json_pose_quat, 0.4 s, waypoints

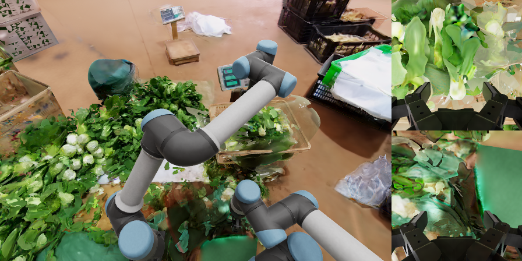R 126 -80 124, 0 0 -100, -99 12 0, 85. L 583 -167 369, -4 -2 -100, -12 99 -1, 78. Camera -110 67 987, 64 4 -77, 6 -100 -1
{"right": {"position": [0.126, -0.080, 0.124], "rotation": [0.001, -0.664, 0.748, 0.002], "gripper": 0.085}, "left": {"position": [0.583, -0.167, 0.369], "rotation": [0.021, 0.062, -0.998, 0.006], "gripper": 0.078}}

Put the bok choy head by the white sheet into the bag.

{"right": {"rotation": [0.002, -0.664, 0.748, 0.002]}, "left": {"position": [0.583, -0.167, 0.374], "gripper": 0.085}}
